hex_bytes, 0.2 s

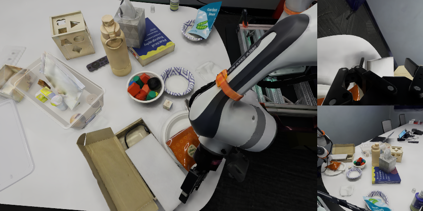R 90 594 3, -36 61 -71, -54 -75 -37, 88. Camera 666, 0 89 46, 100 0 0

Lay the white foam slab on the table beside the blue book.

7F87F68168028077F5053
